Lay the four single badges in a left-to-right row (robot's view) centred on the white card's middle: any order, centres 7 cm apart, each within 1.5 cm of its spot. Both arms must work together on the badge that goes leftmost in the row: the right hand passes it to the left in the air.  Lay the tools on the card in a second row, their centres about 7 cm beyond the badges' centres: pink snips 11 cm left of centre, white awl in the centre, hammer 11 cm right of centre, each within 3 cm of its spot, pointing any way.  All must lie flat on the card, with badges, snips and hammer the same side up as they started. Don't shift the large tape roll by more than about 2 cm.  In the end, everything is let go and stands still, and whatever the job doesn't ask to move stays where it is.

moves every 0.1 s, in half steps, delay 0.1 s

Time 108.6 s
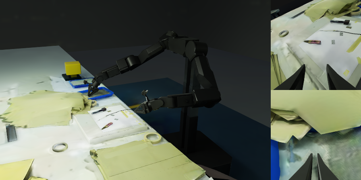C520 R398699757450583474454500589009e488626792 L498669616411542518529520594040e617640613

R504506501
R504506501
R504506501
R504504501
R504504501
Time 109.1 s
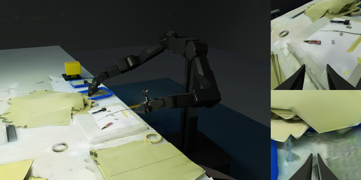C520 R398699757450582474454500589009e489627792 L498669616411542518529520594040e617640613

R502504501
hold
hold
hold
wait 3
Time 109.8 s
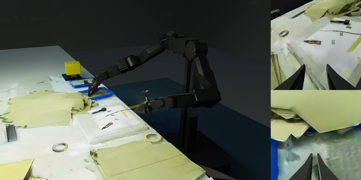C520 R398699757450582474453500588009e489627793 L498669616411542518529520594040e617640613

hold
hold
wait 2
R502482501
R502462501500502500500
